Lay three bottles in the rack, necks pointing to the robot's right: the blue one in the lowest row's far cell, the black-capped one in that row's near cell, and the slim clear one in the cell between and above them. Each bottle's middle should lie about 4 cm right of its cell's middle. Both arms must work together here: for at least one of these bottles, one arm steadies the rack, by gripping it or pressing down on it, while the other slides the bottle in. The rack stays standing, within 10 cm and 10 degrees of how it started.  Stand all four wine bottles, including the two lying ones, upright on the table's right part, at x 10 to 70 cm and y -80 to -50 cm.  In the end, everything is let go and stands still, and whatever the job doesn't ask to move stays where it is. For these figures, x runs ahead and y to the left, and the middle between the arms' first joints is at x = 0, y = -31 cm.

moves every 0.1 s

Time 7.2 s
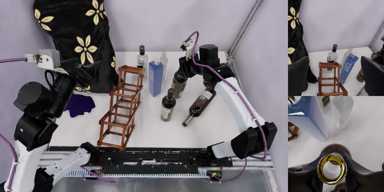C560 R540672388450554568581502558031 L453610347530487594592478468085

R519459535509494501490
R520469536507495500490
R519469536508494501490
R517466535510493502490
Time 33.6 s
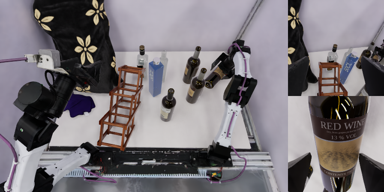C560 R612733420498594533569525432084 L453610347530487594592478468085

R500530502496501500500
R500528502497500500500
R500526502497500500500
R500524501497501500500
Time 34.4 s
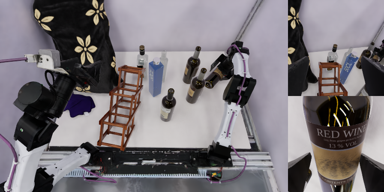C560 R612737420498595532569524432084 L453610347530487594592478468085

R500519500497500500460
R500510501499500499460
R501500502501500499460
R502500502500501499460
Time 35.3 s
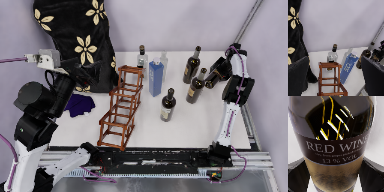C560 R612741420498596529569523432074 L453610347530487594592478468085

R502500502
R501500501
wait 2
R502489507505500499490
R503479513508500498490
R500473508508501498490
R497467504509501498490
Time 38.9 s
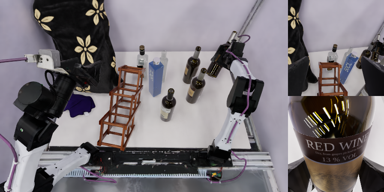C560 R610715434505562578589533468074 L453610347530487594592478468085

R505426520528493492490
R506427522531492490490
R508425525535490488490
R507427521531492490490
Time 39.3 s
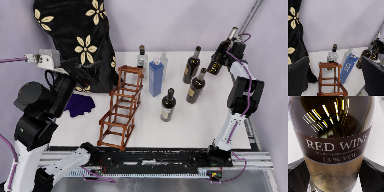C560 R611712437503553585591533476074 L453610347530487594592478468085

R506426518528493491490
R504429514524495493490
R504429515527494491490
R505427517531492489490
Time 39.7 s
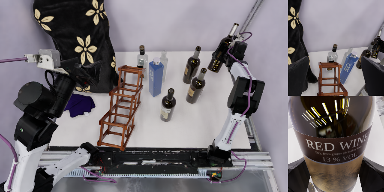C560 R611708441502545589593532482074 L453610347530487594592478468085

R505429516529493490490
R506425518532492488490
R506428515528493490490
R505429516531492488490
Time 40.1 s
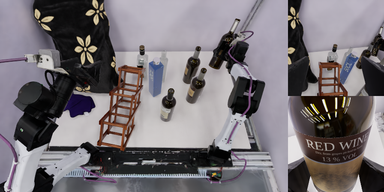C560 R612703444500533595595529490074 L453610347530487594592478468085

R505433516532491487490
R505435516534490486490
R506437517536490485490
R506443516536490485490
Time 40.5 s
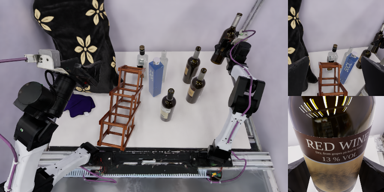C560 R614696449495515599597523501074 L453610347530487594592478468085

R505446513535490484490
R504448510535490484490
R503446508536490483490
R502445506537491482490
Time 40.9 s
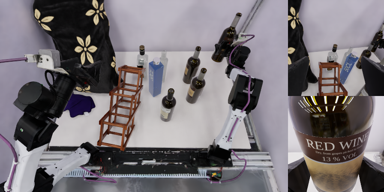C560 R615697453488498599598515512074 L453610347530487594592478468085

R502444504538491482490
R503454504537493482490
R505462504537494483490
R506457501533496485490
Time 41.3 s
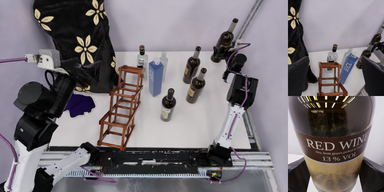C560 R615704456481484597598506520074 L453610347530487594592478468085

R506463499526498488490
R506467497521499490490
R506457498520500491490
R506459498519500491490
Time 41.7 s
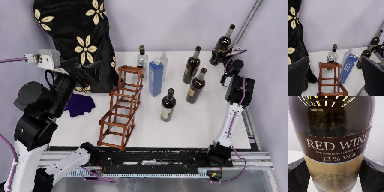C560 R615711456479481596598503522074 L453610347530487594592478468085

R506463498517501492490
R506464499517501492490
R507466500516501493490
R507471500513500494490
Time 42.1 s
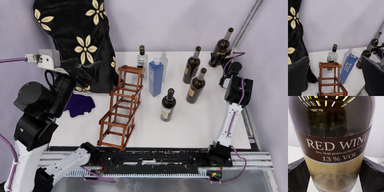C560 R615716456479481596597503522074 L453610347530487594592478468085

R506472500511500495490
R506475500509500495490
R506475500508500495490
R506480500507500496490
R506484500506500497490
R506487500505500497490
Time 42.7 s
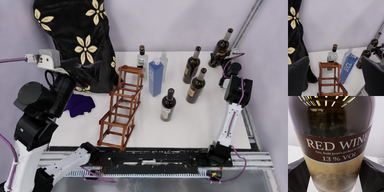C560 R615717456479480596597503522074 L453610347530487594592478468085

R506490500504500497490
R506493500502500498490
R506496500
R506499500501500499490
R506499500
R506499500
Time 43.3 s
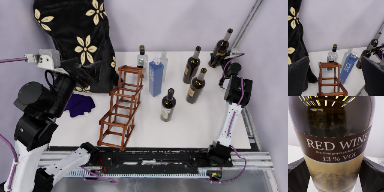C560 R614717456478480596597502522074 L453610347530487594592478468085

R506499500
R506499500
R506499500
R506499500
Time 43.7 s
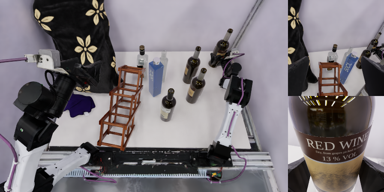C560 R615717456478479595597501523074 L453610347530487594592478468085

R505499500
R504499500
R503499500
hold
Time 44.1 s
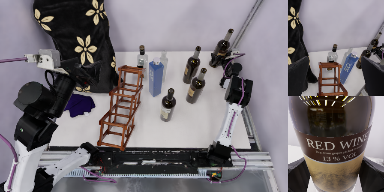C560 R616717456478479595597501523074 L453610347530487594592478468085

hold
hold
R501499500499500500514
R501499500499500500512
R501499499499500500511
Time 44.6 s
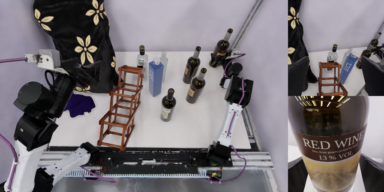C560 R616716456478479595597501522083 L453610347530487594592478468085

hold
R497498488501499499500
R497496476504498498500
R499501462502497498500
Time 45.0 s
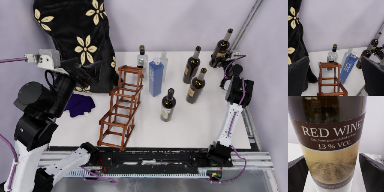C560 R617720453479481596598502522084 L453610347530487594592478468085

R500498454501496498500
R499490452502495497500
R495481465504495497500
R485472467501492496500
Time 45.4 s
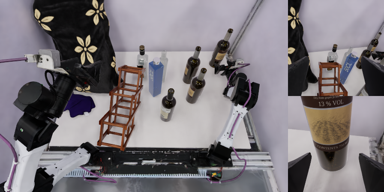C560 R621723441479484596598503521084 L453610347530487594592478468085

R475469467495489497500
R472470466492488497500
R468458467490487497500
R464458467488486497500
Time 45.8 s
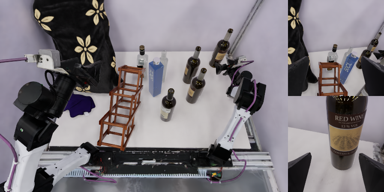C560 R615710432471489595596500529084 L453610347530487594592478468085

R457460464484485498500
R452459464484483498500
R448461463483483498500
R445468461482482499500
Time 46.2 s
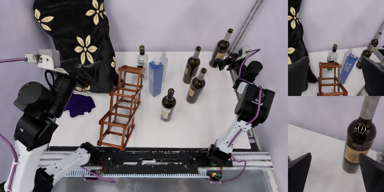C560 R607689424461497592592496539084 L453610347530487594592478468085

R440474460481481499500
R439475459481481499500
R440472458482481498500
R441466456484481497500
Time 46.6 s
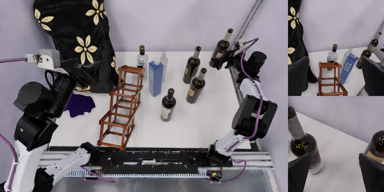C560 R592676414448509585585498552084 L453610347530487594592478468085

R439467451486481495500
R438472447486480495500
R442487447486482495500
R448497450486483496500
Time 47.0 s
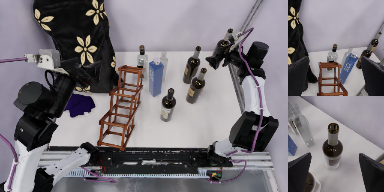C560 R577663402438519576577495564084 L453610347530487594592478468085

R453505452487484496500
R465508464489488498500
R466507463491488497500
R465506461492487496500
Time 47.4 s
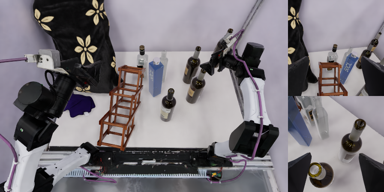C560 R568664392432528568570498571084 L453610347530487594592478468085

R460504456493486495500
R468501464494489496500
R471504463494489496500
R472508463493489495500
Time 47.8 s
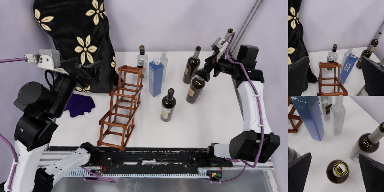C560 R559664382427534560562497578084 L453610347530487594592478468085

R468512457492488494500
R473510465493490496500
R475510463493490495500
R476514461492490495500
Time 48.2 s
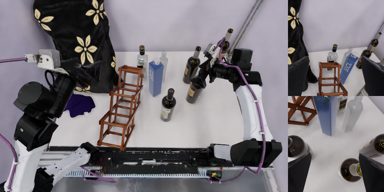C560 R552665373424540551555496584084 L453610347530487594592478468085

R472518456490488494500
R477515463491490495500
R480517463491490495500
R483519466491491496500
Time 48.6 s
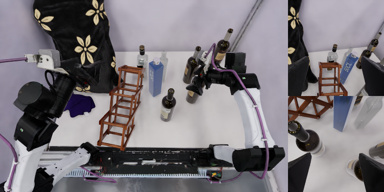C560 R546667364422547543547497588084 L453610347530487594592478468085

R481518465491490496500
R481517465491491496500
R485518469491492497500
R487518474491493497500
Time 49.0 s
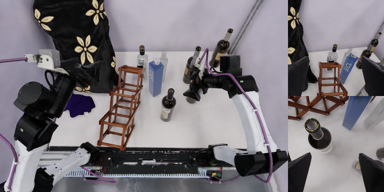C560 R541668357421550536540497592084 L453610347530487594592478468085

R489518478492494498500
R489517480492494499500
R490516480493494499500
R490515481493495499500
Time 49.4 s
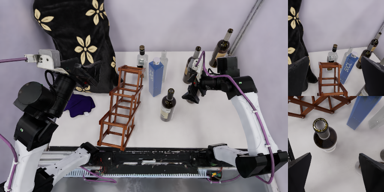C560 R539668354421552532537498593084 L453610347530487594592478468085

R490515481493494499500
R491515482493495499500
R493515485493496500500
R494515487493497500500
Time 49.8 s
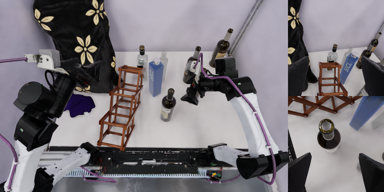C560 R537669352421553530534498594084 L453610347530487594592478468085

R495514488493497500500
R495514488494497500500
R495514489494497500500
R495514489494497500500
